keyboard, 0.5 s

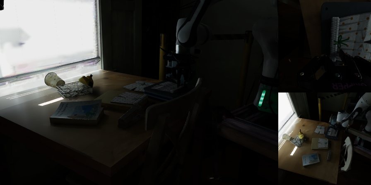R 228 380 1220, 0 100 0, -75 0 66, 38. Camera 449, 0 33 95, 100 0 0

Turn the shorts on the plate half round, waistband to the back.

> x4
